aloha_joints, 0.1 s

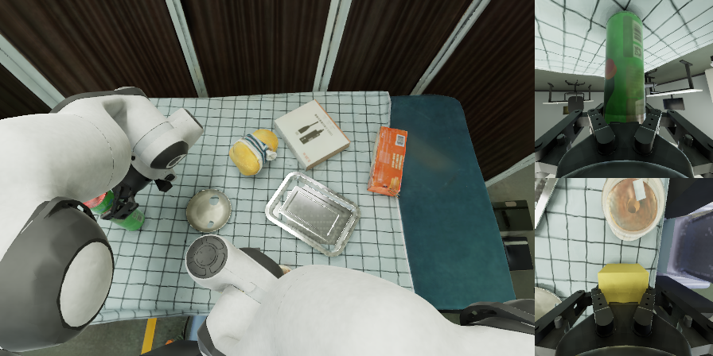R joints 21 12 29 -150 -13 158 102, 258 87 53, -3 -2 -100, -100 -8 3, 56. L joints -3 26 1 -118 46 89 -14, 412 423 154, -56 73 -39, -81 -58 7, 54. Camera 202 -12 847, 40 2 -92, 3 -100 -1
[-0.051, 0.461, 0.019, -2.065, 0.797, 1.558, -0.237, 0.64, 0.365, 0.201, 0.498, -2.617, -0.222, 2.753, 1.777, 0.66]

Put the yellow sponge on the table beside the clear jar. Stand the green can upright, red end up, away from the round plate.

[-0.072, 0.490, 0.029, -2.026, 0.843, 1.542, -0.283, 0.17, 0.392, 0.213, 0.471, -2.610, -0.269, 2.782, 1.830, 0.19]
